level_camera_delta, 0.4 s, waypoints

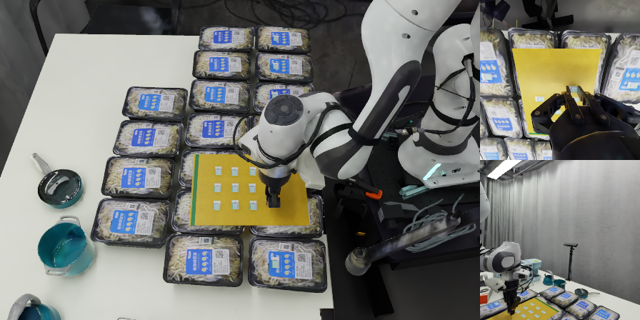R 77 932 496, -1 100 1, 1 1 -100, 24. Camera 1036, 0 84 55, 100 0 0

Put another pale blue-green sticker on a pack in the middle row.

R468482648499500499476
